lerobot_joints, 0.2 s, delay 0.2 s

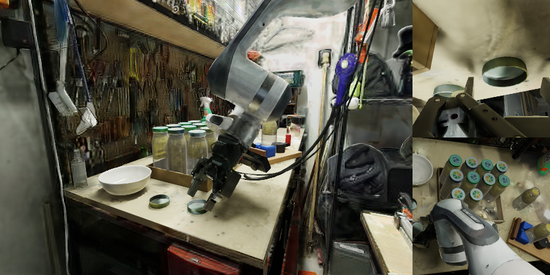R joints -5 11 10 -137 79 151 -127, 539 109 23, 32 53 -78, -86 52 0, 78. Camera 311 492 262, 46 -87 -19, -88 -47 -1
{"j1.pos": -4.8, "j2.pos": 11.0, "j3.pos": 9.9, "j4.pos": -137.1, "j5.pos": 79.2, "j6.pos": 150.9, "j7.pos": -126.6, "grip.pos": 89}

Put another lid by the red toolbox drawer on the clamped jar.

{"j1.pos": -4.7, "j2.pos": 12.3, "j3.pos": 10.0, "j4.pos": -136.4, "j5.pos": 79.5, "j6.pos": 151.6, "j7.pos": -127.2, "grip.pos": 89}
